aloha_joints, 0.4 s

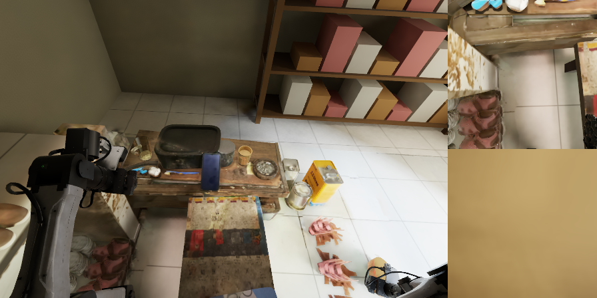R joints -68 161 76 5 -17 -52, 191 -677 13, 31 -5 -95, -25 -97 -3, 94. L joints 11 77 99 -83 5 11, 279 373 592, 49 1 -87, -2 -100 -2, 94. Camera -65 56 1132, 69 2 -72, 7 -100 4
[0.197, 1.347, 1.731, -1.453, 0.088, 0.190, 1.00, -1.180, 2.810, 1.335, 0.085, -0.289, -0.901, 1.00]

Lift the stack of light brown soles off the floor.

[0.197, 1.347, 1.731, -1.453, 0.088, 0.190, 1.00, -1.182, 2.821, 1.341, 0.107, -0.289, -0.903, 1.00]
